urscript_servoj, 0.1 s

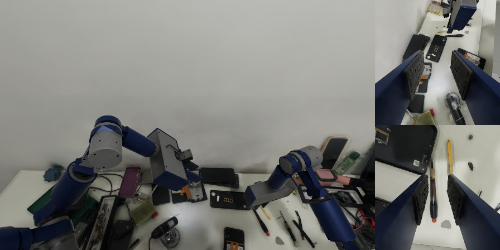R joints -75 76 73 -109 15 113 6, 439 -282 55, 11 -4 -99, 25 -97 6, 24. L joints -118 -101 144 -115 -27 98 2, 439 -25 269, 16 -62 -77, -97 -25 0, 35. Torso joints 600. Base. Camera 116 1 748, 75 0 -66, 0 -100 0
servoj([-1.3170, 1.3251, 1.2826, -1.8972, 0.2603, 1.9689, 0.1041]) # right
rq_move(184) # right
servoj([-2.0649, -1.7665, 2.5204, -2.0081, -0.4709, 1.7138, 0.0281]) # left
rq_move(152) # left
set_torso([0.600])
set_base([0.000, 0.000, 0.0000])

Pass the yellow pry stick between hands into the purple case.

servoj([-1.3414, 1.2662, 1.3622, -1.8768, 0.3498, 1.9891, -0.0600]) # right
rq_move(187) # right
rq_move(154) # left
set_base([0.000, 0.000, -0.0003])
